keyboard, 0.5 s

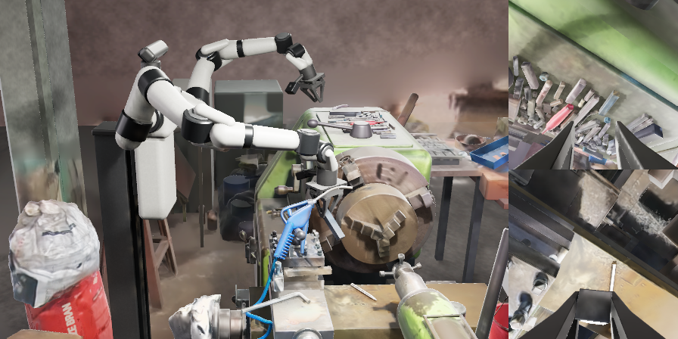R 200 678 1505, 0 100 -1, 79 1 61, 22. L 234 496 2121, 37 93 8, -56 16 81, 29. Camera 610, 0 34 94, 100 0 0

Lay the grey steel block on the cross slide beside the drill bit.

R> d33 f25 s28 k6 e1 l5 x22 L> d27 f12 w24 i5 e7 l3
